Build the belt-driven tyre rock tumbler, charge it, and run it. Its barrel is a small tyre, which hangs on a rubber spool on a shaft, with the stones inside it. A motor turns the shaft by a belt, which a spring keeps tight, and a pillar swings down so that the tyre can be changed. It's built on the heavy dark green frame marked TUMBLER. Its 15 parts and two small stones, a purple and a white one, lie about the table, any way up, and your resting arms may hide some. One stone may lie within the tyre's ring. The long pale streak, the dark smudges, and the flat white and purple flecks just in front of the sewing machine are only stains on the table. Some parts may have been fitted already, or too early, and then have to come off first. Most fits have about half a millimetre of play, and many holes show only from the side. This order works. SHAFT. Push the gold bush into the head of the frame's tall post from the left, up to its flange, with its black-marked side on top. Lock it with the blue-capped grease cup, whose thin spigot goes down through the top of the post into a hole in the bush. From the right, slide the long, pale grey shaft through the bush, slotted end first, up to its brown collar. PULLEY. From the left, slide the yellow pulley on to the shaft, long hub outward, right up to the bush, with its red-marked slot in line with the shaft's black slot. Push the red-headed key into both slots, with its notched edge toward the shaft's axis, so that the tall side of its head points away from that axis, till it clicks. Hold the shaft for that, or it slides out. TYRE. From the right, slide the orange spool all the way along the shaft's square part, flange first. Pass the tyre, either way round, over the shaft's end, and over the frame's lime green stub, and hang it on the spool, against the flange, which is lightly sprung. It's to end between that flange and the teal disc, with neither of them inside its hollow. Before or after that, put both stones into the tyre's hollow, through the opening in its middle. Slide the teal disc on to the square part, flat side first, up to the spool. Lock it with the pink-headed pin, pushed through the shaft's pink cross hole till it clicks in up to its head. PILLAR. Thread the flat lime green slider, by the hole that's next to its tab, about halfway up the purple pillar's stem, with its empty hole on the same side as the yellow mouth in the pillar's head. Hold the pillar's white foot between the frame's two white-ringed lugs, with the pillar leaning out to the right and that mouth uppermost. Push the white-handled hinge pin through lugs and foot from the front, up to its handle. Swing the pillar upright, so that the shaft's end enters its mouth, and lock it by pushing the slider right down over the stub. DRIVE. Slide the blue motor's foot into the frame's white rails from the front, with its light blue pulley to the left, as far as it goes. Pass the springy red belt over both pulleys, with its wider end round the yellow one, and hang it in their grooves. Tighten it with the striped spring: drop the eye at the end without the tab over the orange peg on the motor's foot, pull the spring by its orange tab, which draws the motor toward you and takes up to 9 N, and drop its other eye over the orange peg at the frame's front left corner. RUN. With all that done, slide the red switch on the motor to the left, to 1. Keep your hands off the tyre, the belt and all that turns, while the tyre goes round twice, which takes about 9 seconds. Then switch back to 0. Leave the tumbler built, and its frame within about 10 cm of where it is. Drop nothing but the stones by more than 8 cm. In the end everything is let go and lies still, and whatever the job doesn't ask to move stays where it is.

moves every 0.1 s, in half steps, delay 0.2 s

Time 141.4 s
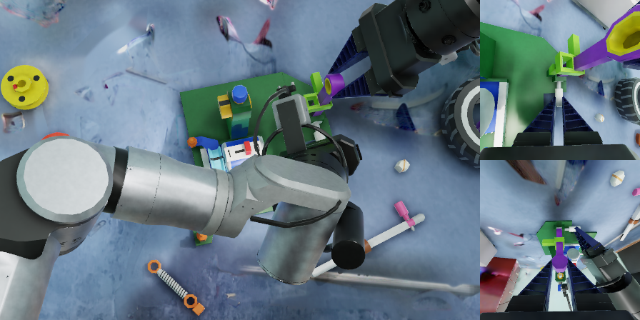C574 R538686329452587490522500402030e586613276 L539711318521578559590462518014e463630278

L501502498496502500490
hold
L501500498494502499490
L499500497494502499490
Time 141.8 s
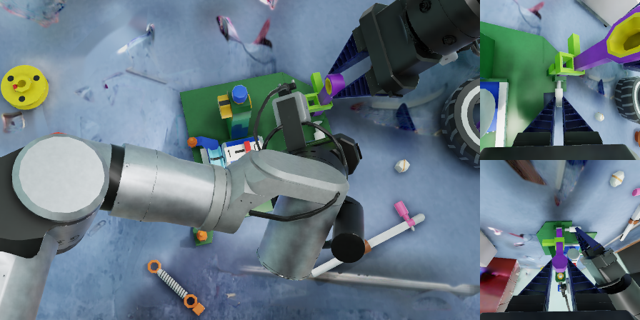C574 R539686329452587490521500402030e586613276 L539711318522579558591462518014e462630279

hold
L500500500496500500490
L500500500495502502490
L499500502
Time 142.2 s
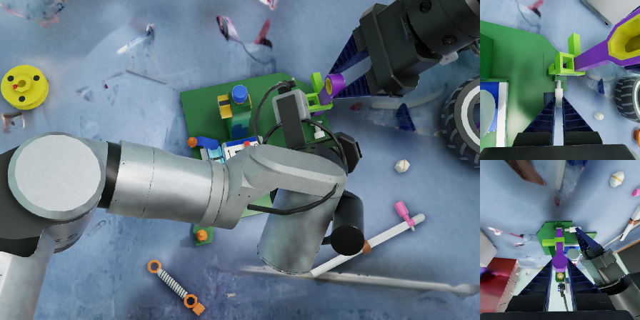C574 R539686329452587490521500402030e586613276 L539711317522580555591462519014e462629279

L498500504
L498500504
L498500504
L498498504
